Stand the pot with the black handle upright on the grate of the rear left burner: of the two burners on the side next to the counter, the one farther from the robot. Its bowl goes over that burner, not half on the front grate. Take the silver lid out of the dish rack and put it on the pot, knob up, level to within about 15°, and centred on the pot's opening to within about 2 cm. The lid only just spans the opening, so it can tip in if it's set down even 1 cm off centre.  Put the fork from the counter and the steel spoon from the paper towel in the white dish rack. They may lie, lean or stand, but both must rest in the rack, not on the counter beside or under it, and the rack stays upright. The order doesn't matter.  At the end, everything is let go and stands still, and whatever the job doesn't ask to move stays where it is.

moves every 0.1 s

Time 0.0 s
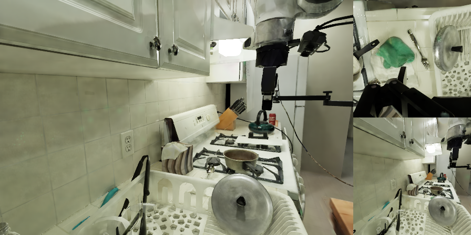C509 R563519364498600499451498413089e669436308

R505508512501495500461
R510515524502489500461
R513521535503485500464
R516525542503483500473
R516526544504482500483
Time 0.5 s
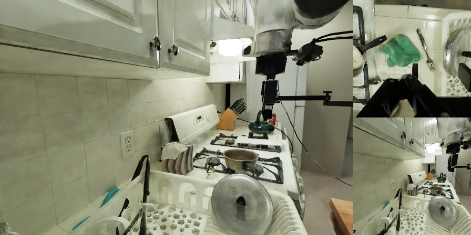C509 R567524372498600501462500408054e668435310

R516526544504481500492
R515526544504482500500
R515526544504482501500
R515526544504483501500
R511519533503487500500
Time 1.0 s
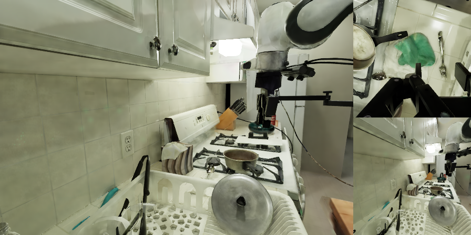C509 R573534387498600504481503402050e665434314

R511520532503487500500
R511520535504485500500
R514524540504483500500
R512519533503487500500
R512521534504486500500
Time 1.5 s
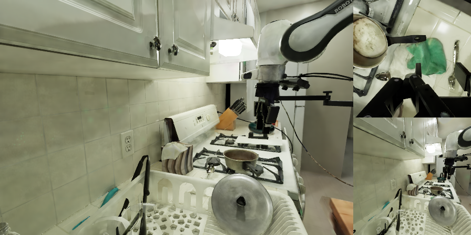C509 R577541398497600506496506400050e661433319

R512522535504484500500
R514525539505482500500
R516527542505481500500
R516529543505480500500
R514526539504481500500
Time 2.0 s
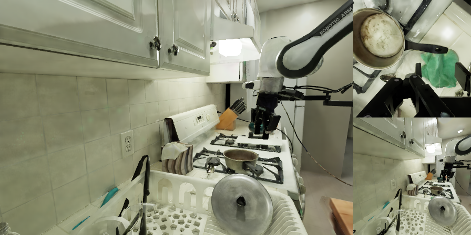C509 R583550411495599510516510402050e656432325

R513527538505479499500
R511525537505479499500
R507522532505481500500
R505519529504483500500
R502516525503486500500
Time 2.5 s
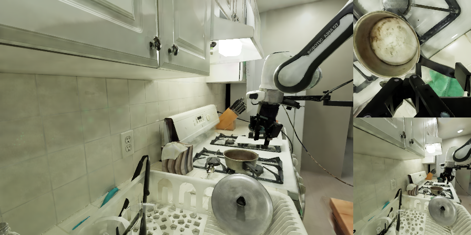C509 R588559421494599513538514408050e649432331

R501512522502489500500
R499509521502491501500
R498507519502492501500
R498506517502493501500
R499505516502494501500
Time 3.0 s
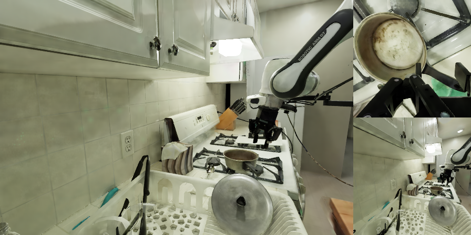C509 R590563426492599513546515413050e644432335

R499504515502494501500
R499504515502494500500
R498503513502495500500
R497501511502497501500
R496499509
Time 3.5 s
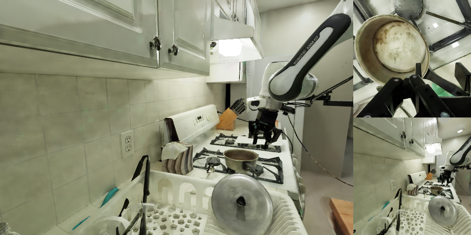C509 R590565428492599514550516415050e642433337

R496498508
R496497507
R496497507
R497498506
R498499504
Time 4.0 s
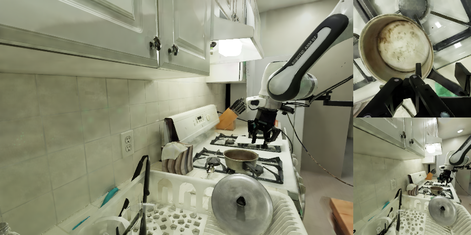C509 R590565430491598515551518415050e641433337

R499500502
hold
hold
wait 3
R498514501
R496529502500499500500
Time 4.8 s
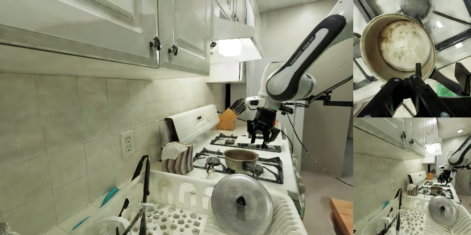C509 R589566430490598515550518416050e639433338

R495541503
R497539502
R499537503500499497500
R498531504
R496525505
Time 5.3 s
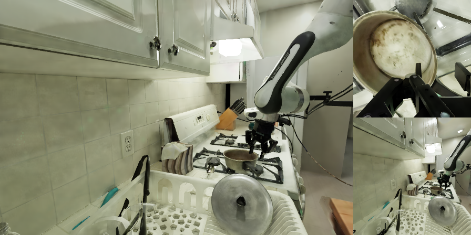C509 R588578431490598515551518416050e626436343

R497521506
R498518505
R499515504
R499513503
R499512503
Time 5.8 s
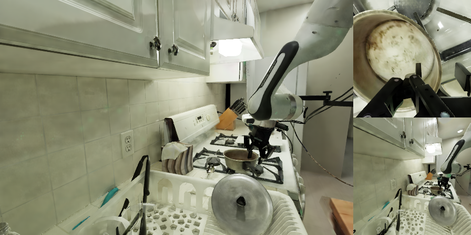C509 R587584432491598515552517416050e619439346

R499511503
R499511502
R499509502
R498506501
R498503500
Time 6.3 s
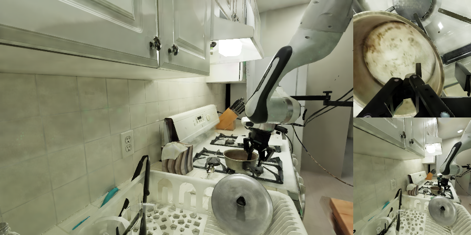C509 R587587433491599515552517416050e616441348

R498501500
hold
hold
hold
hold
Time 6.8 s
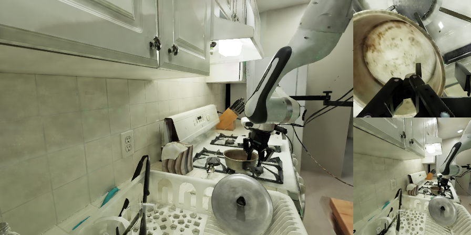C509 R587587433491599515552517416050e616441349

hold
hold
hold
R500499499500500500460
R500499500500500500460
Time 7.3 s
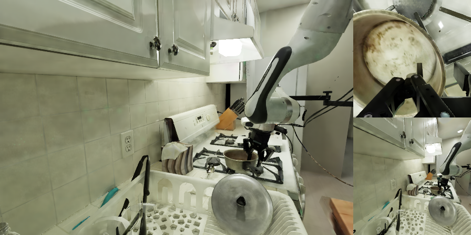C509 R587587433491599514552517416043e616441349

R500499500500500500460
R500500500500500500462
R500500499500500500471
R500500499500500500480
R500500499500500500489
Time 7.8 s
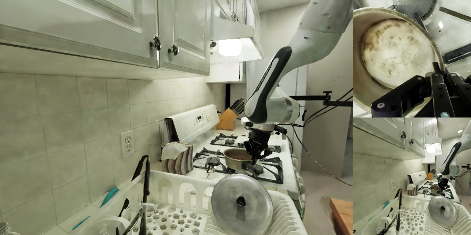C509 R587587433491599515552517416005e616441349

hold
hold
hold
R500485500500497500496
R500470500500493500496
R494466513500489500496
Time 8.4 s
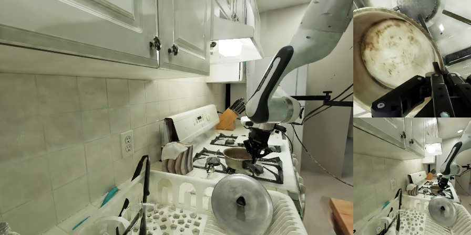C509 R587585434492598515556517419004e617441349

R486467523499487501496
R482472528498487502496
R481482537498485501496
R481490542498485500496
R480498547498485500496
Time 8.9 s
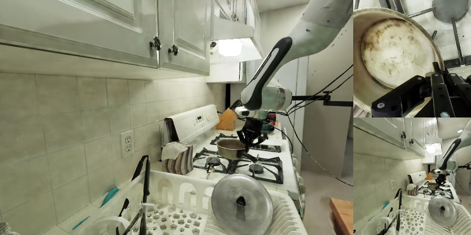C509 R582576444487598514569519430004e619441350

R483503537498489499496
R481506538498489499496
R479506540498488499496
R476504545497486500496
R481503537497489500496
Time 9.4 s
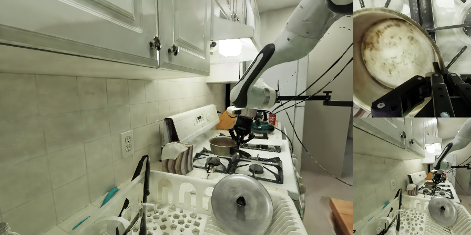C509 R576577458486598512579518441004e613447358

R481504539498488500496
R480505540498487500496
R478505540498486500496
R480505535497489500496
R485513527497492500496
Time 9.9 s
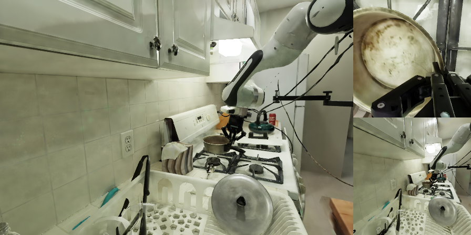C509 R571578470486598511586518453004e610454366

R489519518497495501496
R491522512497497501496
R493521508497498501496
R493516507498498501496
R493512507
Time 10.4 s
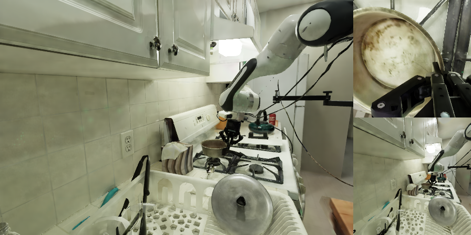C509 R569585473486599509588517456004e607459371

R493510507
R494509507
R494510507e503510512
R495509507499499501496e504509512
R496507507
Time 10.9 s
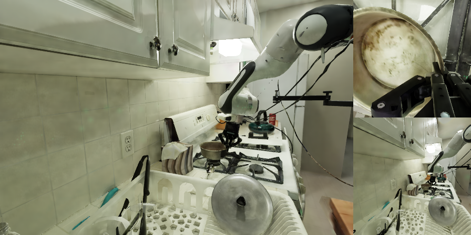C509 R568588474484598507588517456004e607462373

R498504507
R498502506
R498501505
R498501504
R499501504
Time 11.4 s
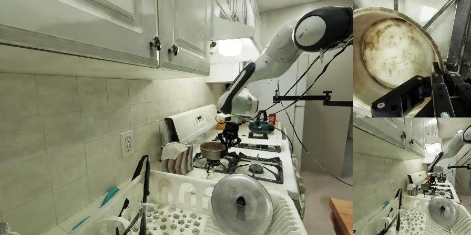C509 R568588475484598507588518457004e608462374

R500502503
R500501502
hold
hold
R500501498
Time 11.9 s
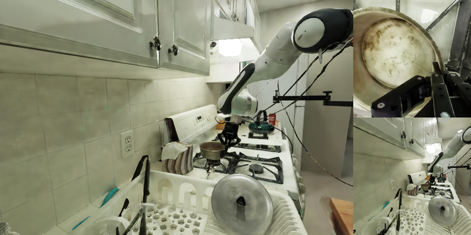C509 R567589476484598508589518457004e608463375

R500501498
R500501498
R500501498
R500500498
R500500498
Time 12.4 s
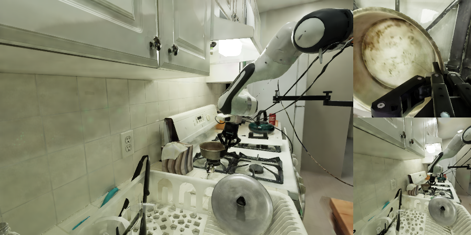C509 R567589476484598508588518457004e608463375

R500500498500500500540
R500500498500499500540
R501500498500499500539
R501500498500499500530
R505478497500499499521
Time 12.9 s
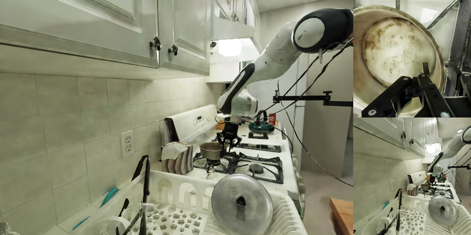C509 R567588476484598508588518457037e608462374

R509455495500499499513
R504441483501499498500
R499434470502500498500
R490453455502500498500e515458458
R484474444501500498500
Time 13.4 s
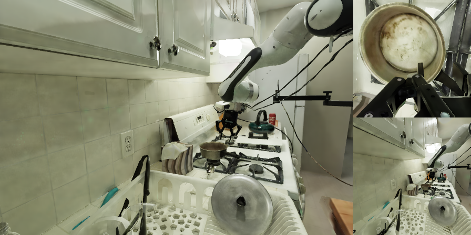C509 R565571473486598511589517459045e611454367

R482492440501500498500
R489501455
R488503459503500499500
R487502460503500499500
R484501457504500499500
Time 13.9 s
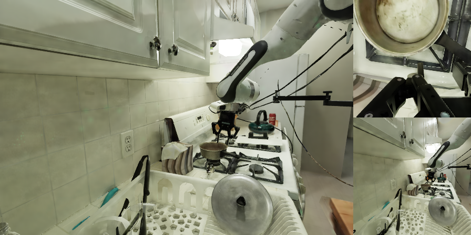C509 R557571457489599511590514460045e611448359

R487499465503500500500
R486499463503500500500
R487498462504500500500
R484499459504501500500
R489498466504501500500
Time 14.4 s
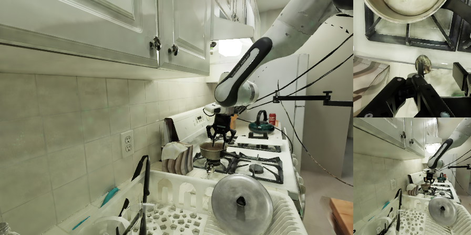C509 R548572445491599513591513461045e610446353

R488498465503500500500
R488499464504500500500
R486499463504500500500
R489499468503500500500
R490498470503500501500
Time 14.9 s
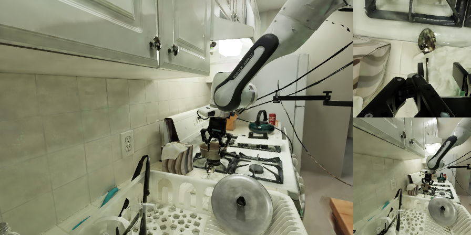C509 R541573433493599514592512462045e609444348

R493498476503501501500
R496497479503501501500
R497497481
R498497483
R499497486
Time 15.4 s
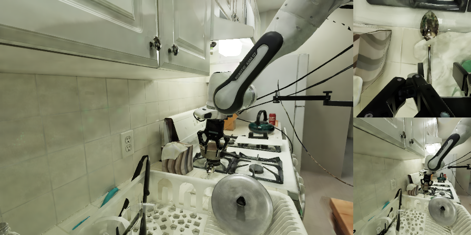C509 R537573426494599516592512462045e608444346

R499497487
R500498488503500501500
R500498488
R499498488
R501497490
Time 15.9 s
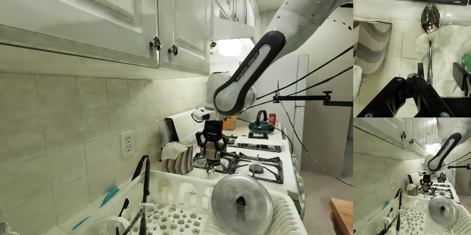C509 R535574423494598517592512462045e608443345

R502497494
R504496496
R505496497
R505496497
R504497496
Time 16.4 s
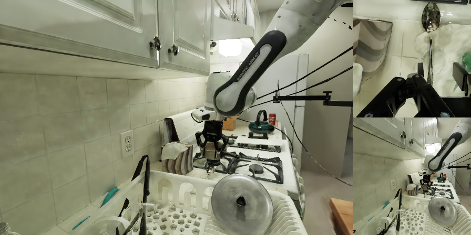C509 R535573423494598517592512462045e608443344

R504497496
R503498496
R502498498
hold
hold
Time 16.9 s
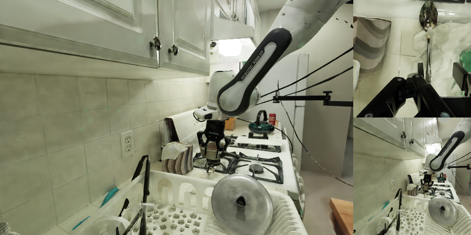C509 R536572421493598518591514462045e609442343

hold
R499501501
R499502501
R499501501
R499501501
R499502501
R499502501
R497516504500500500480
R496531508500500500480
R496535508500500500483
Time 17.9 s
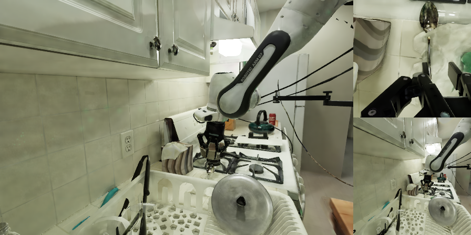C509 R536575422493598519591514462029e608443344

R495543510499499500492
R493544511
R491541512
R491530512
R490525511
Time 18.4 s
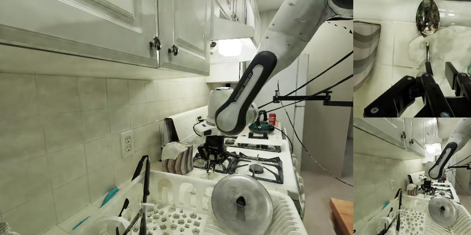C509 R536588424494598519591513462025e600449348

R490521510
R491520509
R492519508
R493518507
R493516507
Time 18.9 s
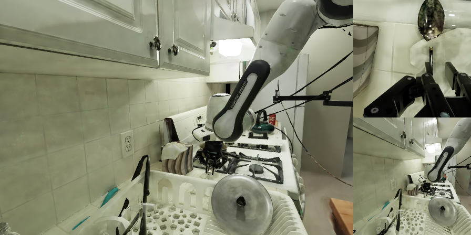C509 R536594425494598519591513462025e597453351

R493515506
R493515506
R493514506
R493511506
R493509505
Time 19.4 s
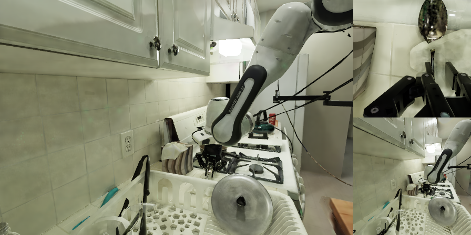C509 R535597426494598519591513462025e595455352

R494506505
R494505504
R495505504
R495505503
R496505503
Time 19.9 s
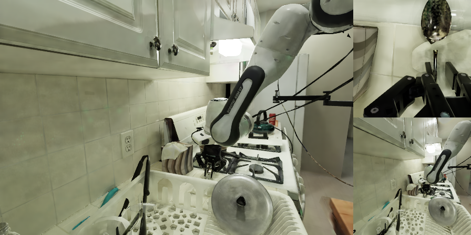C509 R534598427493598518592514462025e595456353

R497504503
R498502501
hold
hold
hold
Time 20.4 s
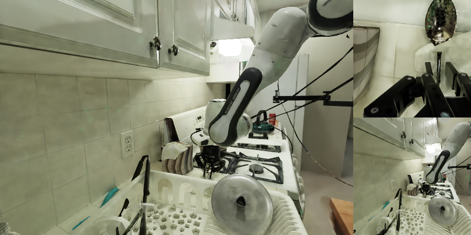C509 R533599427492598518592514463025e594457354

hold
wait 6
R501499499500500500475
R501498499500500500475
R501499499500500500478
R501499499500500500487
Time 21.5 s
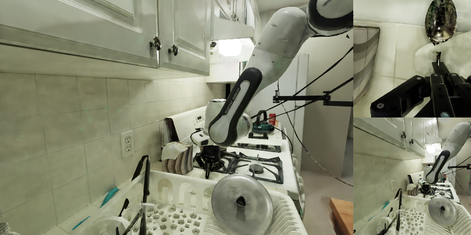C509 R533599427492598518592514463006e594457354

R501499499500500500494
R501498499500500500495
R502492498500500500495
R502486497
R504466493
R507448489
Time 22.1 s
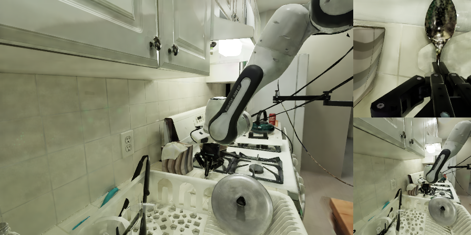C509 R533595427491598519592515463006e596454352

R510433484
R513423481
R515420479
R517421478499502498495
R516445482499502498495
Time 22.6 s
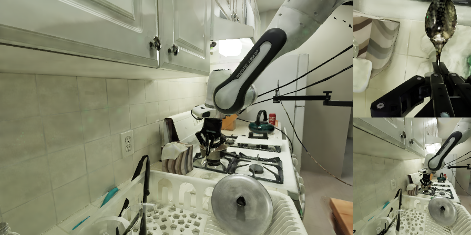C509 R533568423490598518592516465006e609442343

R514469487499502498495
R511489492500502498495
R509501496500502497495
R507504499501502497495
R505502500501502497495
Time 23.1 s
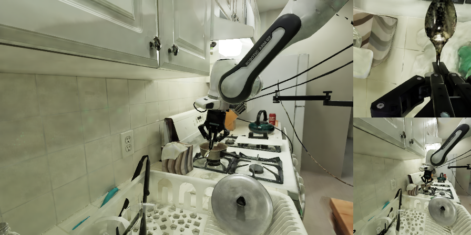C509 R536563420491598517592515464006e615439340

R503501501501502498495
hold
hold
hold
hold
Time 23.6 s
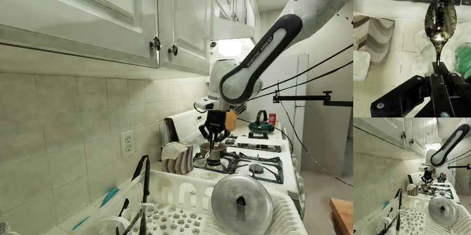C509 R537563420492598518592514463006e615439340

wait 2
R497496487500502500495
R494492472500503500495
R492489459499505500495
R495490464499504501495
R498488461499504501495
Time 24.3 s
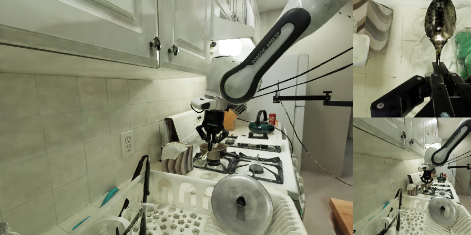C509 R533562412494598519590513459006e617437337

R500488459499504501495
R500487453499505501495
R500489461499504502495
R499489459499504502495
R500490457499504502495
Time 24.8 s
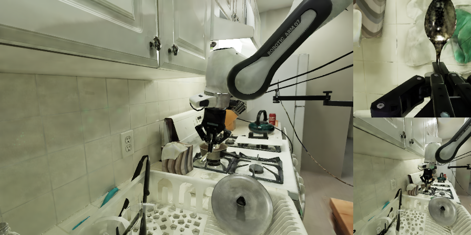C509 R531558399495598519588513454006e622435334

R499490452499505501495
R500492461499504501495
R499492459499504501495
R499493458499504501495
R498493453499505501495
